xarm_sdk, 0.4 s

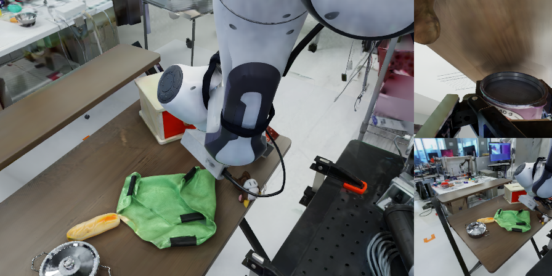R 524 -173 28, -20 -66 -73, 96 -29 0, 64. Camera 208 438 610, 47 -60 -64, -79 -61 0
arm.set_servo_cartesian([524.1, -172.5, 27.8, 179.9, 43.2, 73.1])
arm.set_gripper_position(616)

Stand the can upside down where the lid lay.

arm.set_servo_cartesian([523.5, -169.5, 29.0, 180.1, 42.6, 73.1])
arm.set_gripper_position(224)
